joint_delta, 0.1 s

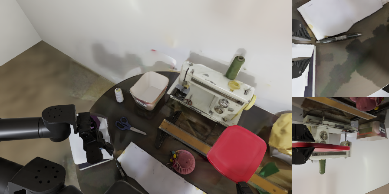R joints -18 -118 74 -134 24 -1 -55, 344 -294 200, 81 59 -4, 3 2 100, 11. L joints -58 108 -68 -152 5 4 -68, 191 253 86, -3 -21 -98, -75 65 -12, 37. Camera 123 -20 899, 46 28 -84, 50 -86 -1

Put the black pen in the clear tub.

R500500500500500500500489 L513439498466519610497499
